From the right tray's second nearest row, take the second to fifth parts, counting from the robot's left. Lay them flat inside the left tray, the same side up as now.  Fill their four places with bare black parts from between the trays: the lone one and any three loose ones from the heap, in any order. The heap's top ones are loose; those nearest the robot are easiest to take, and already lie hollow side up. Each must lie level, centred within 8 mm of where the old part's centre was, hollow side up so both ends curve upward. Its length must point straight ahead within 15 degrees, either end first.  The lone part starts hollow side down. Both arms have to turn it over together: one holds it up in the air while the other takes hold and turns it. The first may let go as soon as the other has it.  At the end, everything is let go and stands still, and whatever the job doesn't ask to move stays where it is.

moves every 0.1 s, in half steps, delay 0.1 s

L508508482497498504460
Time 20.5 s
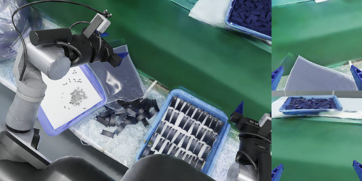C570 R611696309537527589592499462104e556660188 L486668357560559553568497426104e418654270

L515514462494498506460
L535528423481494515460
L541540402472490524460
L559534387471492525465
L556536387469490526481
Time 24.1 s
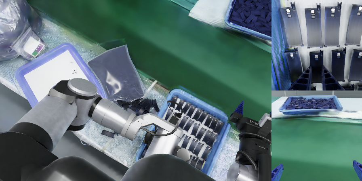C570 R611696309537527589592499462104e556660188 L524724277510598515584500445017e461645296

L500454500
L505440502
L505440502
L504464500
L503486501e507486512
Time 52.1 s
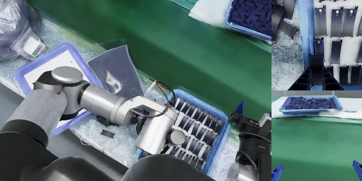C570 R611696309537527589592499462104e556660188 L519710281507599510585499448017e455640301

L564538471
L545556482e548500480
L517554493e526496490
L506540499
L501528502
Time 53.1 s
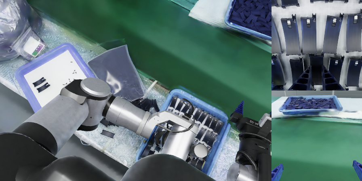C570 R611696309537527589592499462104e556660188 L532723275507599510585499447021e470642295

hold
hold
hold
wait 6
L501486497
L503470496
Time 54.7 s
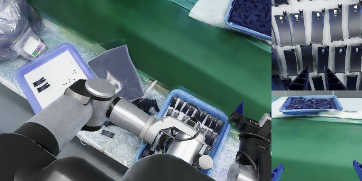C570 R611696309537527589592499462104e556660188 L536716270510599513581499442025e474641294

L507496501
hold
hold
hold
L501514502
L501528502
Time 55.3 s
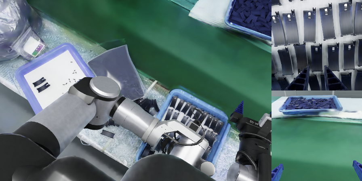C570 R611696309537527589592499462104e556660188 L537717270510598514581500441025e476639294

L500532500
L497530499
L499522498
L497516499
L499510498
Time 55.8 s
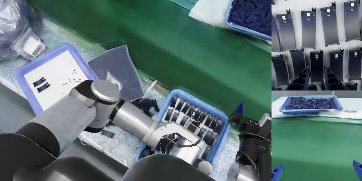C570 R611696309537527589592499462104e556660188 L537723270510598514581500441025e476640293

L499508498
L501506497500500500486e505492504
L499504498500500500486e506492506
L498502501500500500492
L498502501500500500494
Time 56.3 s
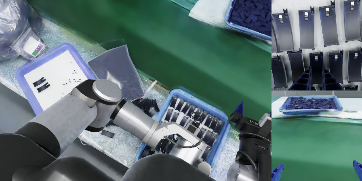C570 R611696309537527589592499462104e556660188 L537724270510598514581500441018e477639293

L498502501500500500494
L498502501500500500494
L498478501500500500504
L498454501
L504440500
L504440500
L504464500
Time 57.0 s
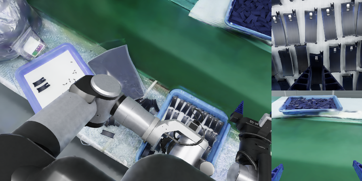C570 R611696309537527589592499462104e556660188 L536714270510599514581500441018e477637296

L504486500
hold
hold
L483490507
L467482514
L431488532500502500500
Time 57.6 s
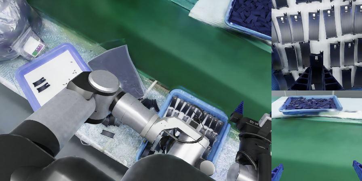C570 R611696309537527589592499462104e556660188 L534710272510598514581500441018e471635300

L401494541498506501500
L383498549498508501500e386476554
L381498545497510499500
L378500547500510500500
L378502547500510500500
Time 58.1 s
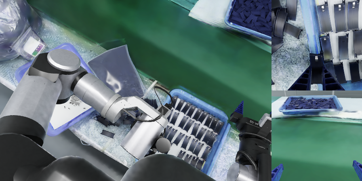C570 R611696309537527589592499462104e556660188 L506709286511598514577500436018e445627309

L379502546498510501500
L379500549498510501500e363442489
L380500551500510500500e368432477
L379500549500508500500
L380500551498508501500
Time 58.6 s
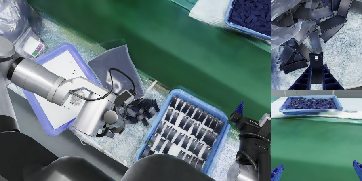C570 R611696309537527589592499462104e556660188 L475709300513598513570500429018e414610308

L378502552498508501500
L375502555501506502500
L373502555501506502500
L374502554499508503500
L371502556499506503500
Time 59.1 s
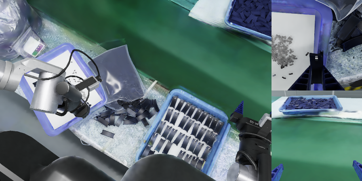C570 R611696309537527589592499462104e556660188 L448709312515598511564499423018e398590300

L373502559501506502500
L375504555502506503500
L420502537
L432506531501500502500
L453508522
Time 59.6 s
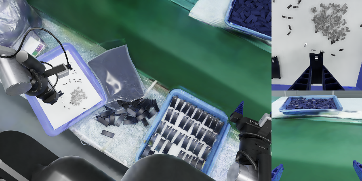C570 R611696309537527589592499462104e556660188 L422710324515598510558499419018e395581295

L433510528501502502500
L448508522
L445532524501502502500
L453554519
L470552512
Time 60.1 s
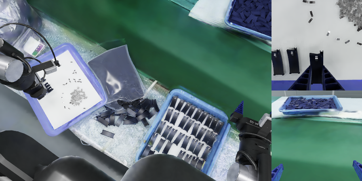C570 R611696309537527589592499462104e556660188 L409716330516598509556499417018e395585296

L483538507
L497526502e495528496
L496518500e494520494
L496510500
L497508499
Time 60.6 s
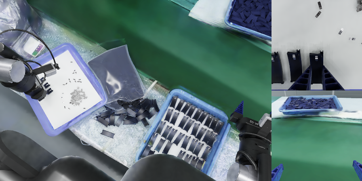C570 R611696309537527589592499462104e556660188 L407722331515598510557500418018e394593296

L499504498500500500514
L499502498500500500508
hold
hold
hold
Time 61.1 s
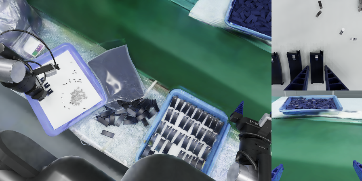C570 R611696309537527589592499462104e556660188 L407723331515598510557500418026e394592296

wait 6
L503482498
L507462496
L527442492500498500500
L546434484502494499500
L566456475501492497500
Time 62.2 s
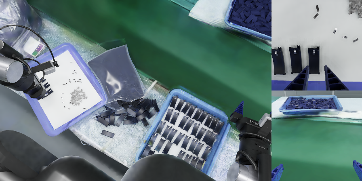C570 R611696309537527589592499462104e556660188 L410714329514598511559500419026e394586295

L560482476501494497500
L567492472501494497500
L551492481502494499500
L574496473501492497500
L556498481501494497500
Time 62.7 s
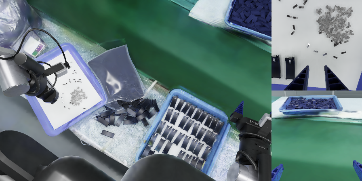C570 R611696309537527589592499462104e556660188 L424710324514598513566501425026e395582295

L584498470502494495500
L598498466503484498500
L629498452503486494500
L622496455504486495500
L622496455503486494500
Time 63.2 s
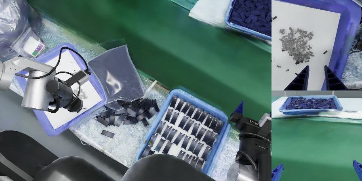C570 R611696309537527589592499462104e556660188 L449710314513598518576501435026e399594299

L623496457503486494500
L620496456504484495500e545620516
L616508458504486495500e557628507
L606522460502486495500
L569532476501490497500
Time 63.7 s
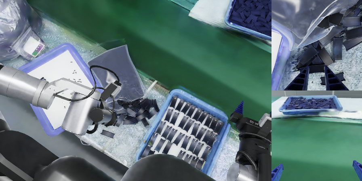C570 R611696309537527589592499462104e556660188 L476711303514597522584500445026e408617303

L538534490
L511522499
L503506501
L500500504
hold
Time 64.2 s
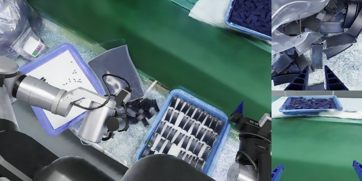C570 R611696309537527589592499462104e556660188 L484716301515596522585499448026e415628303

hold
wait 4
L500516500
L502532499500502500500
L498538497
L495534496501504502500
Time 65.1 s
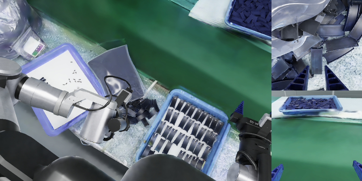C570 R611696309537527589592499462104e556660188 L484721301515596523585499447026e416629302

L496524497
L497518495
L497512499
L495510496
L495508496498498501486
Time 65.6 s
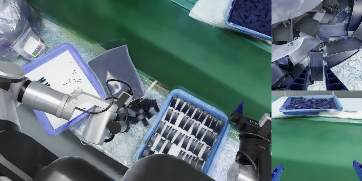C570 R611696309537527589592499462104e556660188 L484724301515596524584500446025e417631301

L494504494498498501486e494504494
L495500496498500501491
L497500495498500501494
L499500498499500498494
L499500498499500498494
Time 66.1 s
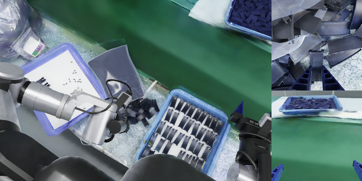C570 R611696309537527589592499462104e556660188 L484725301515596523584500446017e416631301

L497486499500500500504
L499472498
L502452499
L503440501
L505446502
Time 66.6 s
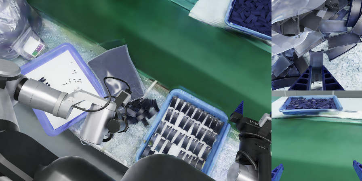C570 R611696309537527589592499462104e556660188 L483716300514596523584501446017e415628302

L504458503
L503478501
L503492501
hold
hold
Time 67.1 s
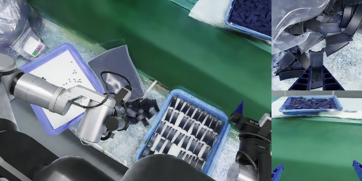C570 R611696309537527589592499462104e556660188 L483711301515596523584500446017e418627304

L517492490
L535482481
L573484458492502502500
L597492444486504508500
L615496443484504509500
L613498444485502510500
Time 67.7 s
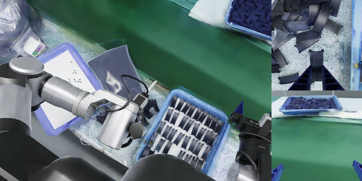C570 R611696309537527589592499462104e556660188 L502709289510599514583500444017e437635304

L613498444487500510500
L614500441486500508500
L607506445493500504500
L600512449e611488468
L572536460e581488473
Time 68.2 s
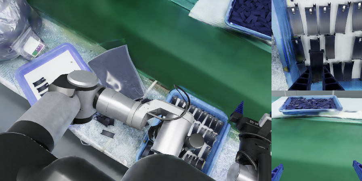C570 R611696309537527589592499462104e556660188 L527710274505600505583499444017e465640298

L550554479
L520556491
L509544495
L500532500
L499522498
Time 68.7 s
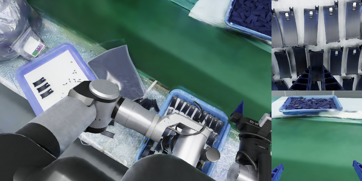C570 R611696309537527589592499462104e556660188 L537721270504600506583500444017e477640293

L499516498e506492503
L499512498e507490505
L500504504501500502514
L499502503500500500507
hold
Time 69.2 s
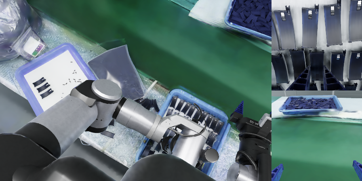C570 R611696309537527589592499462104e556660188 L537723270504600506583500444026e477640293

hold
hold
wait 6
L502484499
L503468498
L517462493505498497500
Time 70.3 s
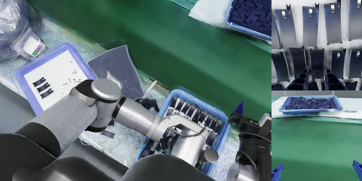C570 R611696309537527589592499462104e556660188 L536721269504600506583500444025e478639293

L526464485511498491500
L533474477511500491500
L532486475510500494500e538482486
L521494488507500496500e527484494
L507496501
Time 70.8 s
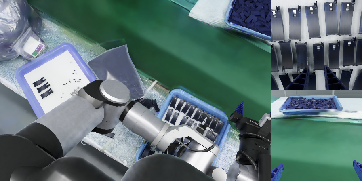C570 R611696309537527589592499462104e556660188 L543715265509599514583500445025e483637291

hold
hold
hold
L504514503
L502528503
L498532501498498501500
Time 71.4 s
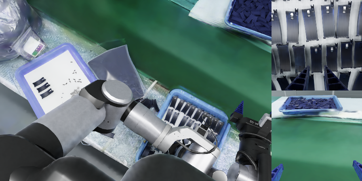C570 R611696309537527589592499462104e556660188 L543718266510598514583500445025e484637291

L497530499
L499522498
L498516497
L499510498
L499510498e508492502
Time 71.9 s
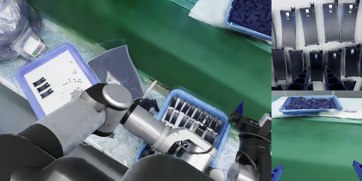C570 R611696309537527589592499462104e556660188 L543722266510599514584500445025e483638289

L499506498500500500486e506490503
L500500504503500501486
L499500503500498500492
L500500500500500500494
L500500500500500500494
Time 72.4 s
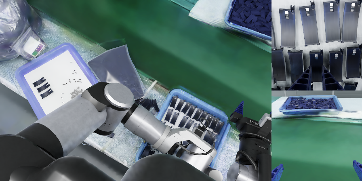C570 R611696309537527589592499462104e556660188 L543723266509599514584500446017e484637290

L500500500500500500494
L500476500500500500504
L500454500
L504440500
L503440498
L504464500
L503488501
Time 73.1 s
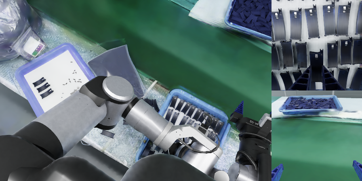C570 R611696309537527589592499462104e556660188 L543712265510599514584500445017e484634293

hold
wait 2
L482492508
L465484515
L428486531500504500500
L400492539498506501500
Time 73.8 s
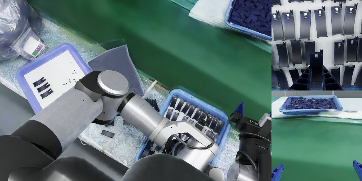C570 R611696309537527589592499462104e556660188 L536709269510598514583500445017e477632299

L380500548498508501500
L378500545498512501500
L376502544498512501500
L378500545500512500500
L377500546498512501500
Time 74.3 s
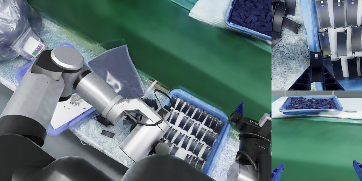C570 R611696309537527589592499462104e556660188 L505709283511598514578500438017e447625311

L377500546498512501500
L377502546498510501500
L376502544498510501500e364432477
L376502548498510501500e372424463
L376500548498508501500
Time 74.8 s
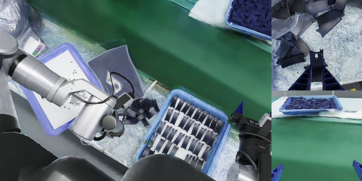C570 R611696309537527589592499462104e556660188 L474709296512599511571500429018e416608310

L377500550500508500500
L374502549499508503500
L371504551499508503500
L372502553501508502500
L367502553499508503500
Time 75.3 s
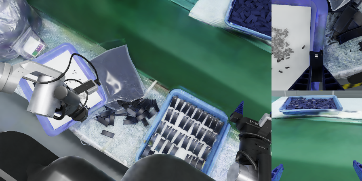C570 R611696309537527589592499462104e556660188 L443709310513599510563499422017e398587299

L370502554499508503500
L374508558502506503500
L387514549502504503500
L426510532
L448530522501502502500
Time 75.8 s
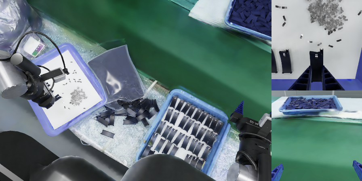C570 R611696309537527589592499462104e556660188 L418710320513599508558499418017e395580295

L460554518
L466554509
L480540504
L493526499
L493518499
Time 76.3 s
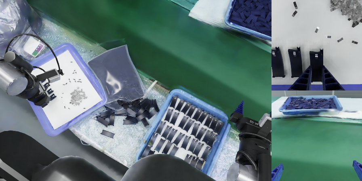C570 R611696309537527589592499462104e556660188 L411721323513599508557499418018e396588297

L496512500
L495510498
L496506497500500500514
L496502497500500500508
hold
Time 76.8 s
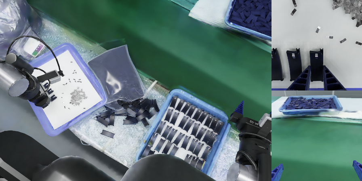C570 R611696309537527589592499462104e556660188 L411722323513599509557499418027e396590298

hold
hold
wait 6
L503480498
L507458496
L532440487500512500500
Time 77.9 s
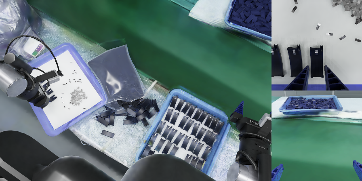C570 R611696309537527589592499462104e556660188 L410718323512599508557500418026e395587297

L555432476500524500500
L590454460501536497500
L608478447500542496500
L621492438497546495500
L621496438500548496500
